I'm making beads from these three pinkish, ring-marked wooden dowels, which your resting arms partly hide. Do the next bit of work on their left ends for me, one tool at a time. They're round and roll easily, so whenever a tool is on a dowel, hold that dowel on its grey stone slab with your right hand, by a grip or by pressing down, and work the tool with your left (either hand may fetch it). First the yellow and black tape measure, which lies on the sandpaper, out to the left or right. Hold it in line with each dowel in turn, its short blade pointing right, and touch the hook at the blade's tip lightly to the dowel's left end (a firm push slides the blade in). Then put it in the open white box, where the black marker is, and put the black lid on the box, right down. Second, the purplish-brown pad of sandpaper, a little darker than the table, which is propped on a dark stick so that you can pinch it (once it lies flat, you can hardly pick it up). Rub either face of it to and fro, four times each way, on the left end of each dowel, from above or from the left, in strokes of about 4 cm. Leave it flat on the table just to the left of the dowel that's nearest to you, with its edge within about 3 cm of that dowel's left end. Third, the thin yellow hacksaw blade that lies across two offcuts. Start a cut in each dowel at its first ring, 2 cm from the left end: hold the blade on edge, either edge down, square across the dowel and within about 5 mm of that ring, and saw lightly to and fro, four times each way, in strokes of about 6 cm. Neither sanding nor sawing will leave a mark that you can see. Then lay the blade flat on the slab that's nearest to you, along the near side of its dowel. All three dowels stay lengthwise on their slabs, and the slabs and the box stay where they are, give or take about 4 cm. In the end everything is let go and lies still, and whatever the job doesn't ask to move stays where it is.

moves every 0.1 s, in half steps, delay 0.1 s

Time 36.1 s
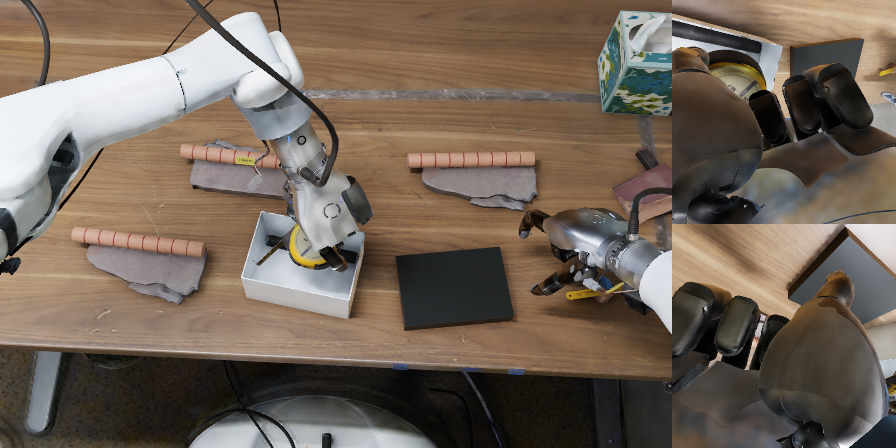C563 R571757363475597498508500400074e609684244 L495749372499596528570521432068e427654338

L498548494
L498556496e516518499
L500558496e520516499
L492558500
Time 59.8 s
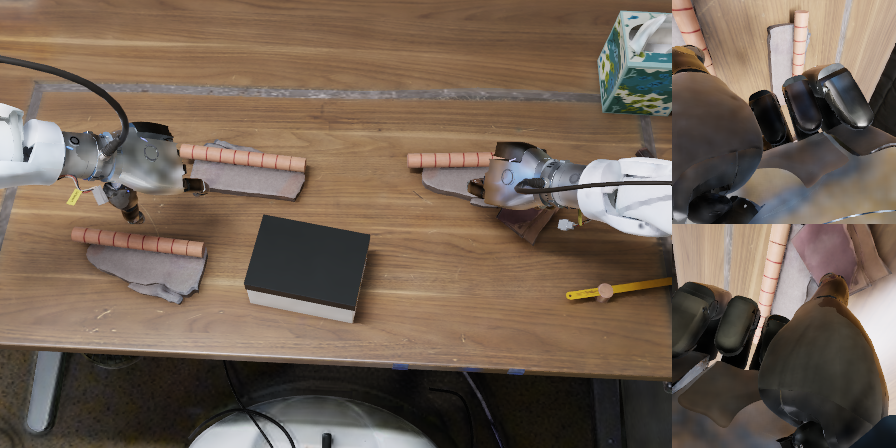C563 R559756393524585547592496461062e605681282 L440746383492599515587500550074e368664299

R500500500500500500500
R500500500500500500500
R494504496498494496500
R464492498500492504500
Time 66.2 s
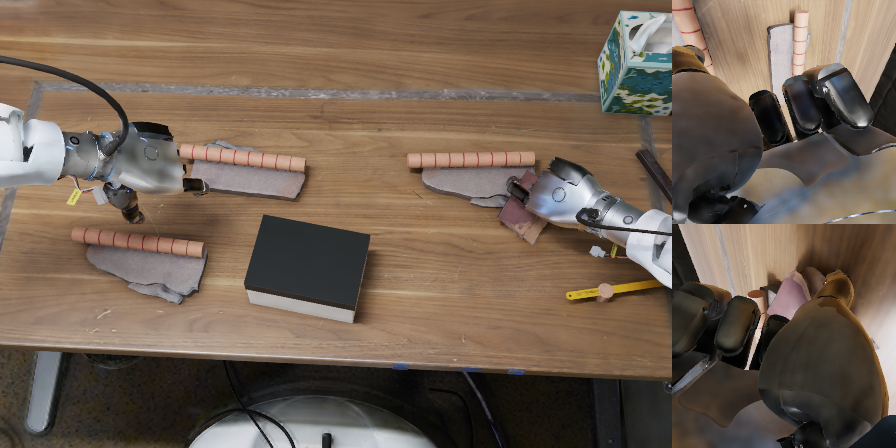C563 R582774399515582555578524443074e603690277 L440746383492599515587500550074e368664299

R502472494
R506456492
R504466498
R500484502
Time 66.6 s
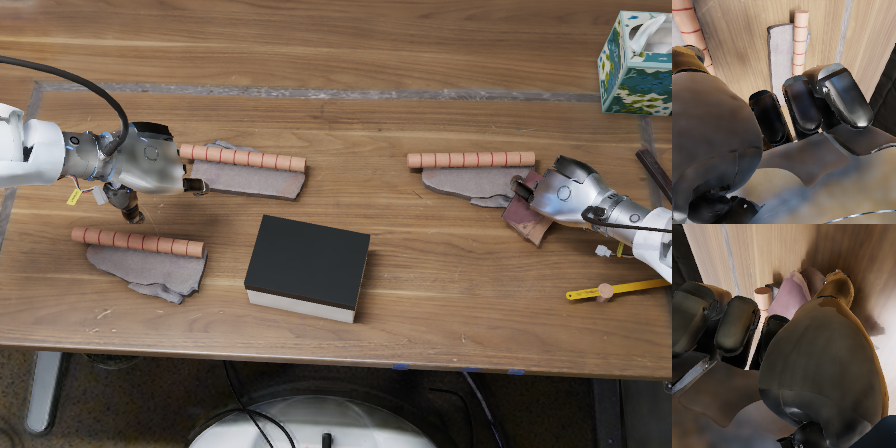C563 R583769398515582555578524443074e604688275 L440746383492599515587500550074e368664299

R498496500
R500494502
R500494502
R500494502
R500496502
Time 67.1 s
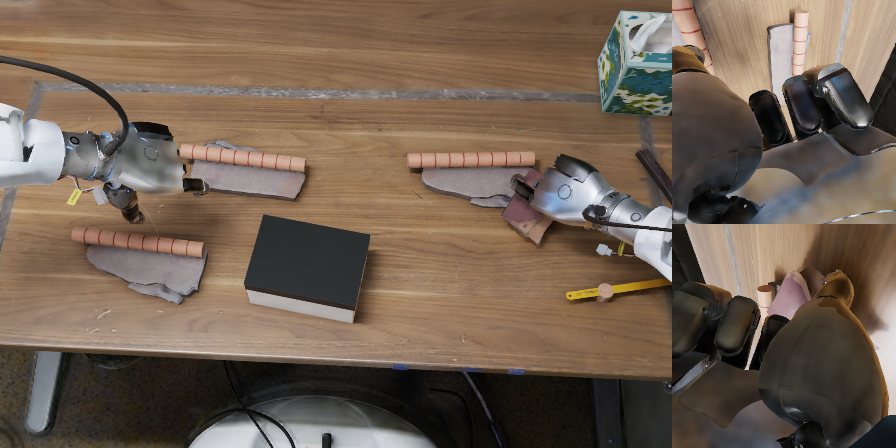C563 R582769397515582555578524443074e605687275 L440746383492599515587500550074e368664299

hold
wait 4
R492478498
R484456499
R436452495498482496490
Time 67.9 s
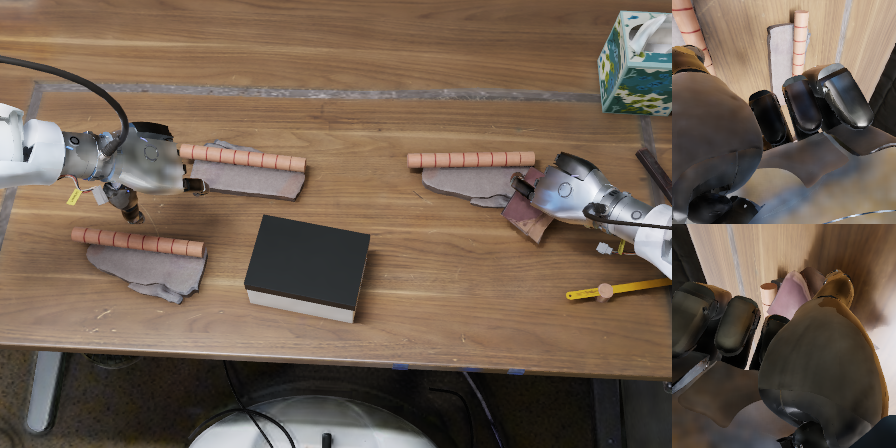C563 R581764397515582555578524442074e605686275 L440746383492599515587500550074e368664299

R393460490496466492490
R371466489496460492490
R371470491496462492490
R371474489495462490490
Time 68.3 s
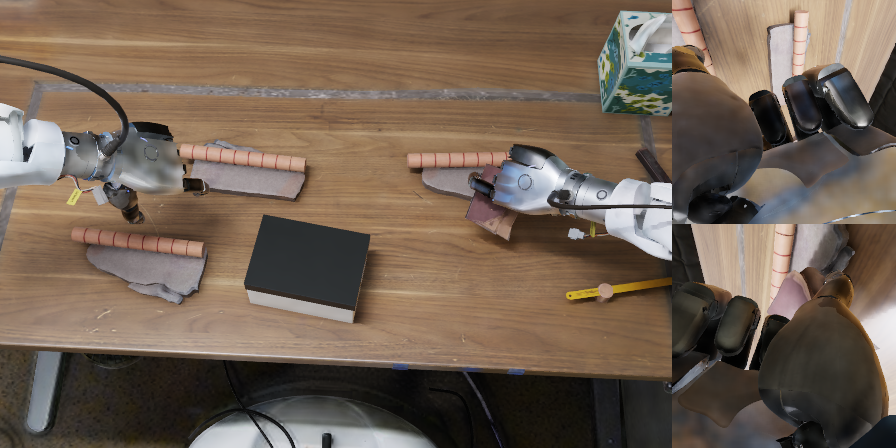C563 R558758394506584554591517463074e604684280 L440746383492599515587500550074e368664299

R373474491495462490490
R373474491496462492490
R375474491496462492490
R375476489496464492490
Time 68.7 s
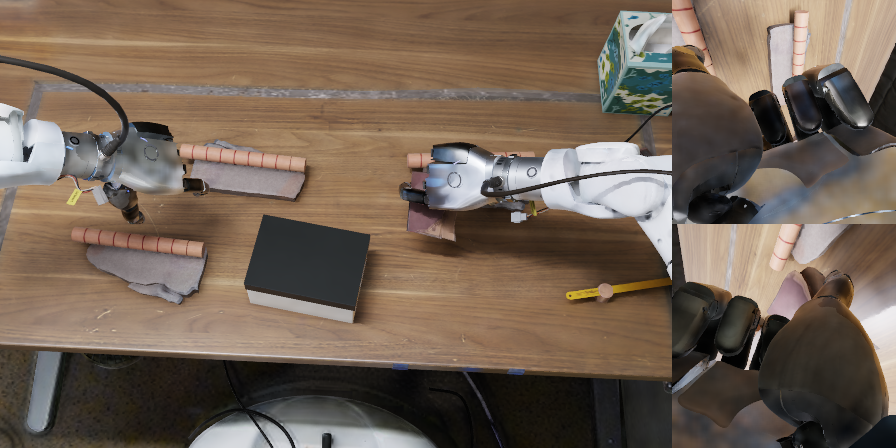C563 R532754392497586551599510489074e597684293 L440746383492599515587500550074e368664299

R375478489495464490490
R379480489495464490490
R379480490495464490490
R381482490495464490490e427454586
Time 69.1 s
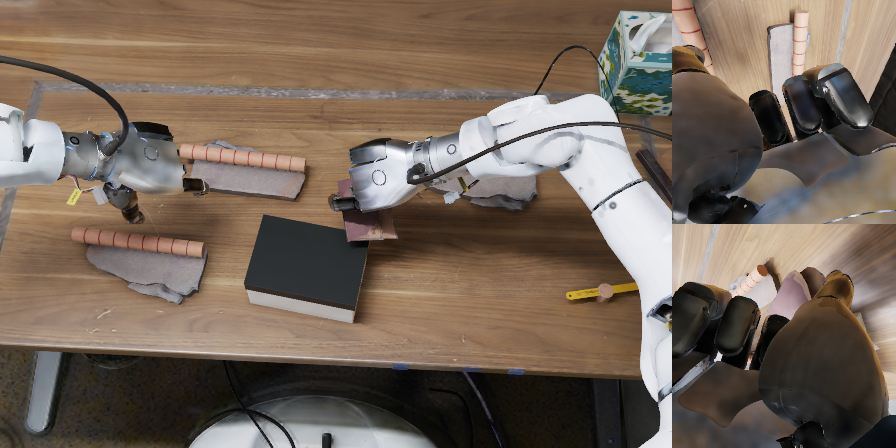C563 R506750389490588546599504515074e584681309 L440746383492599515587500550074e368664299

R381484488495462490490e416442585
R387492492495462488490
R385496490495462488490
R428518496497478490490
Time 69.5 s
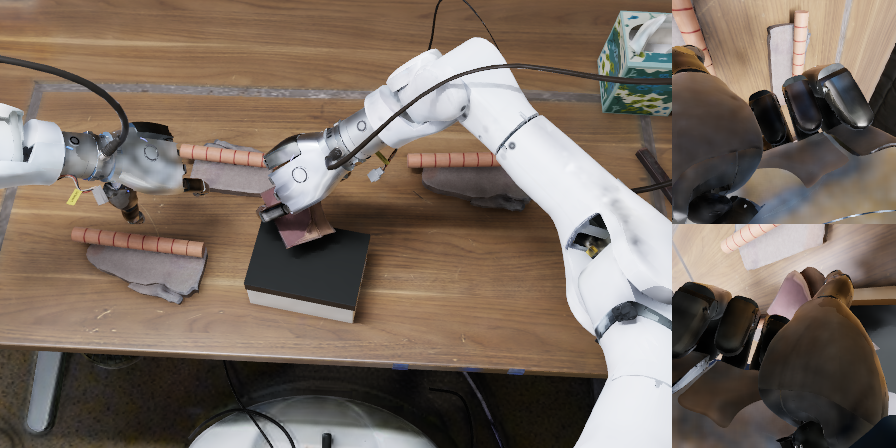C563 R479747385482590539590500543074e567673324 L440746383492599515587500550074e368664299

R468538504500492494490e449478519
R500548506e478490507
R506542504
R506528502
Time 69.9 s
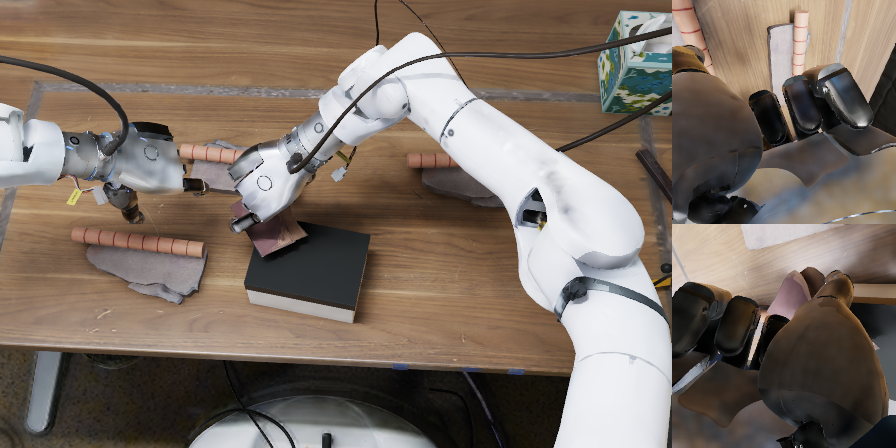C563 R475753386483591538589498546074e557670328 L440746383492599515587500550074e368664299

R500520498
R500510500
R500506500
hold
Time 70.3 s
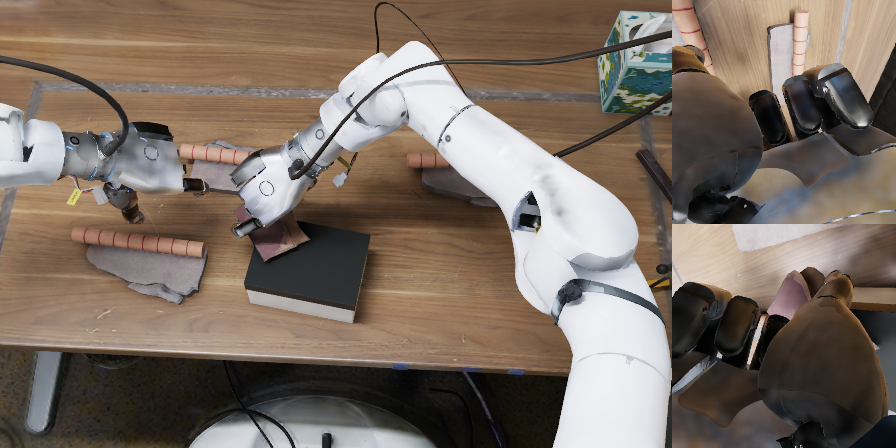C563 R475756385483591538589498546074e556671328 L440746383492599515587500550074e368664299

hold
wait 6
R500500500500500500515 L500500500500500500512
R500502500500500500515 L500500500500500500512
R500470500500500500506 L500500500500500500506
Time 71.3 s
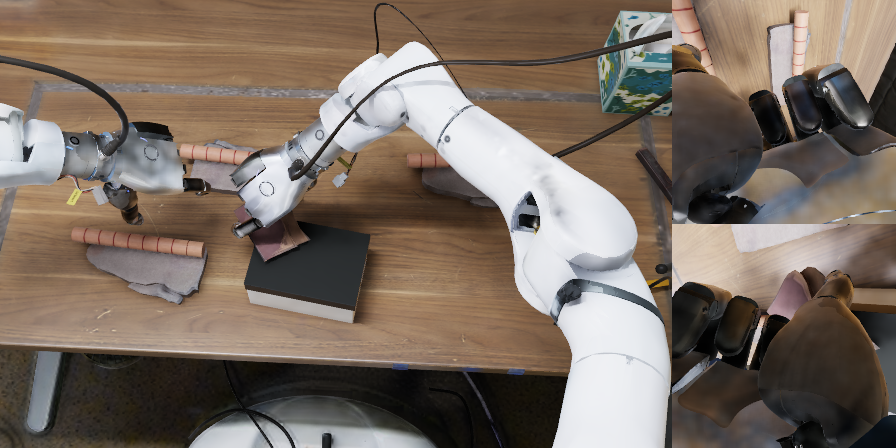C563 R475756386483591538589497546081e557670328 L440746383492599515587500550084e368664299

R502438500
R533448518494522504500
R568482528489544511500e571506480
R592512529485552511500e582520468
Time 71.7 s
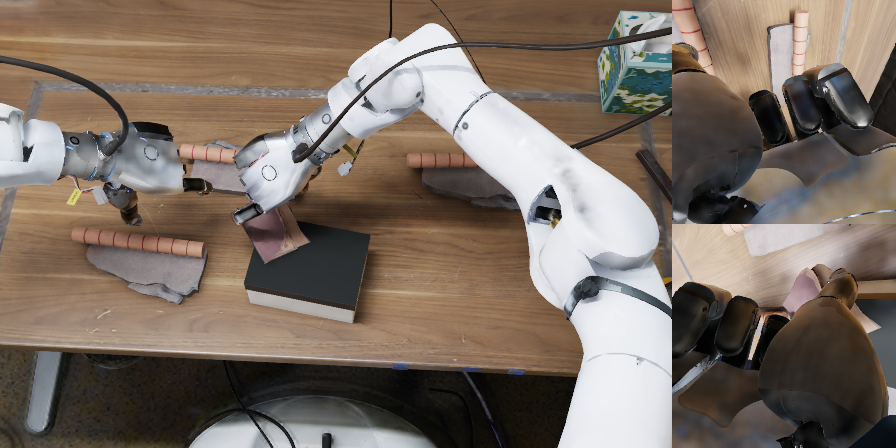C563 R481748388485592536595504531082e564670326 L440746383492599515587500550085e368664299

R589516525484550509500
R579510524485548511500
R583510526487550511500
R582510526487550511500 L512500499502500502500
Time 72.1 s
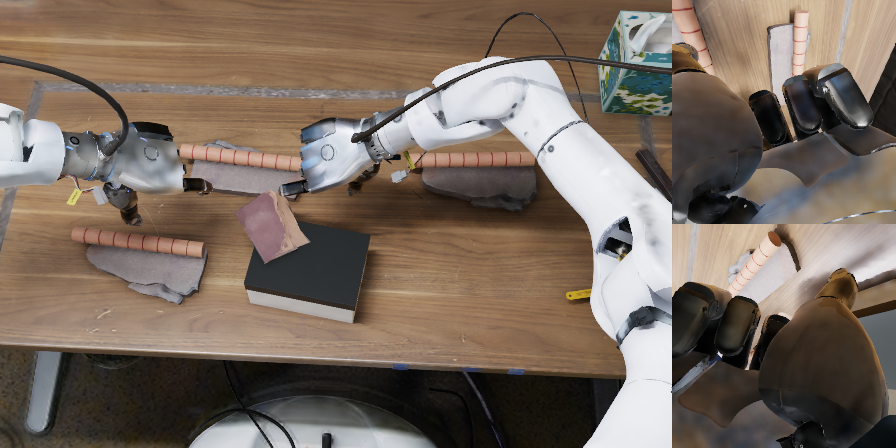C563 R499751393491595529599512493082e578675318 L440746383492599515587500550085e368664299

R583512526485550511500 L522502499504500504500
R584510528485550511500 L538502496506502504500
R586512527485552511500 L548504495508504504500
R585512525485552511500 L552504493508504504500
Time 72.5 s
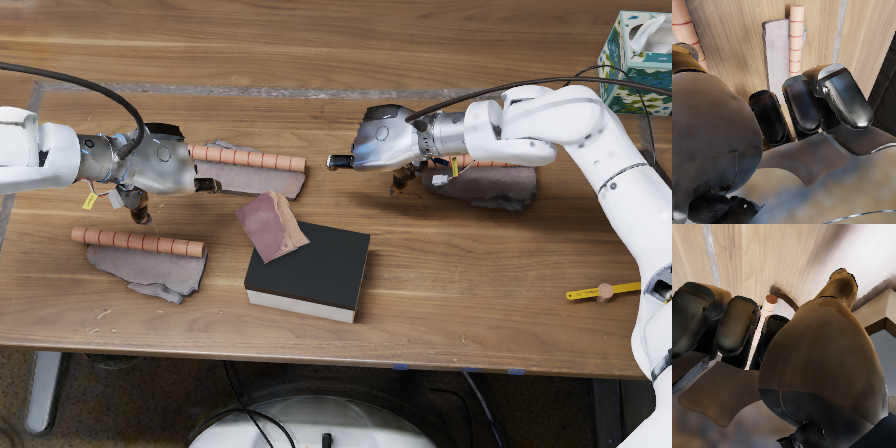C563 R516753399492597521588517456082e588680308 L445746383489597520587500550085e368665300

R585512525485550511500 L552504491508502506500
R583512526487550511500 L552504491508502506500e508526504
R583512526487550511500 L552504491508504504500e510528505
R583514522485550511500 L552500495508502504500
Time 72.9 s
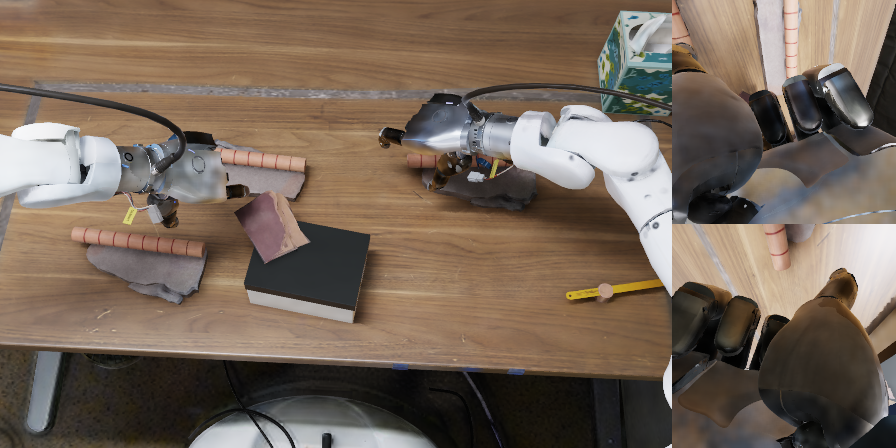C563 R534756404490599513564517425082e594684299 L455747382485595526587501549085e370668301

R583512524485550511500 L550500497510502503500
R583510526484550509500 L552500493510504503500
R583510526484550509500 L550504491508502504500
R582510526485550511500 L552504491506502504500
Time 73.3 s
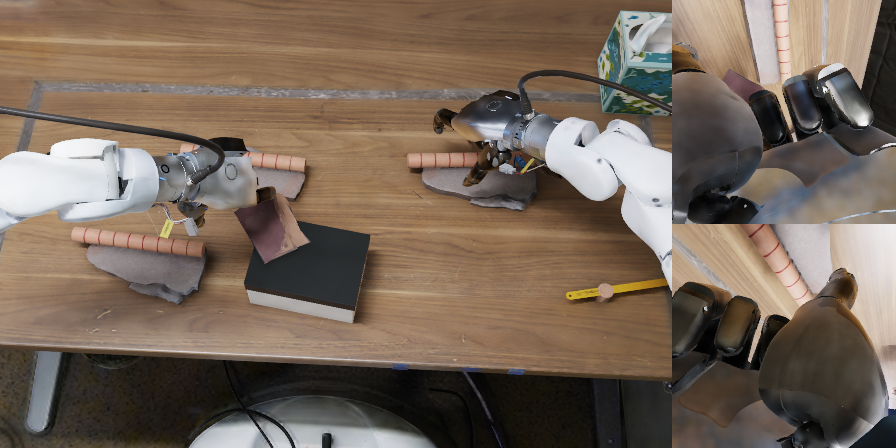C563 R551758410486599506531510405082e597686293 L464747383482593533588500548085e373673304

R581512524485552511500 L550506491506502504500
R569510520486544509500 L542504494506502504500
R557508517490536509500 L536504492506502504500
R537512514494522506500 L526502495
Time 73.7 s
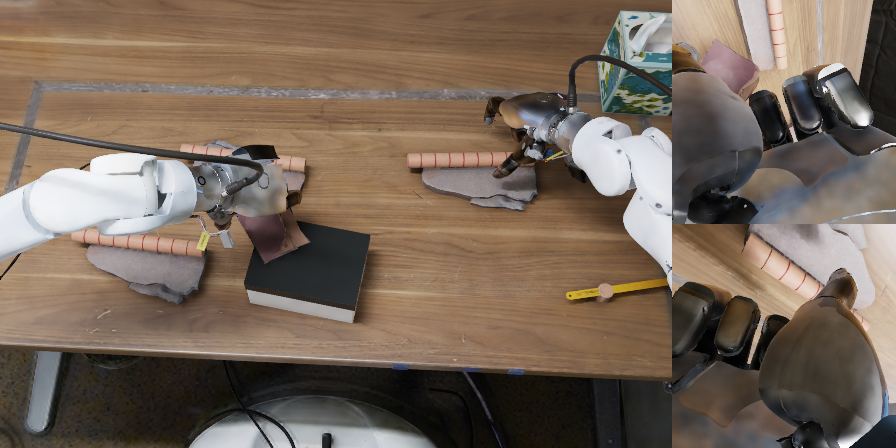C563 R565761414480598502499502400082e598687291 L472748382480590538588500548085e376676307

R528520506496510502500 L520502493502502502500
R514512503 L510502497
R504500504 L506502498
R498494504 L502500498
